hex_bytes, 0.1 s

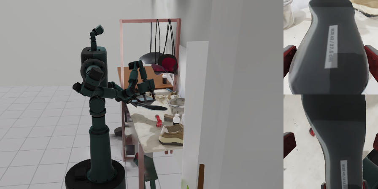R 61 687 1770, 25 95 -19, -64 1 -77, 86. L -26 743 1815, 77 42 -48, -53 0 -85, 69. Camera 855, 0 34 94, 100 0 0

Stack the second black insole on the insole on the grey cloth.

8008008008008008000007817D66CC8757F47D3AB1
